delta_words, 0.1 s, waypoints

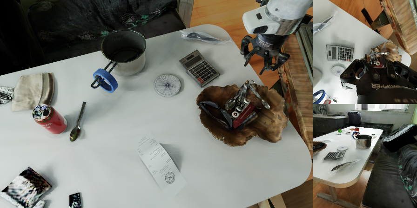R 325 543 417, 6 100 -4, 73 -7 -68, 54. Camera 680, -1 89 46, 100 1 0

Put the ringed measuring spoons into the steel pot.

R right 21 down 14 near 6 tipaway 2 tipleft 4 close 1
